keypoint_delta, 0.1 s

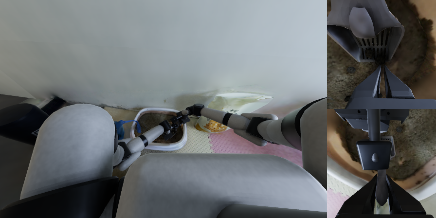R 142 626 437, -18 98 -1, -51 -9 85, 21. L 42 717 364, 18 98 11, 52 0 -86, 8. Base. Camera 753, 1 72 69, 100 -1 0

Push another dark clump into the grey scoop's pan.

R500503499487498516509501479 L494500498518493515523493508 B500500500
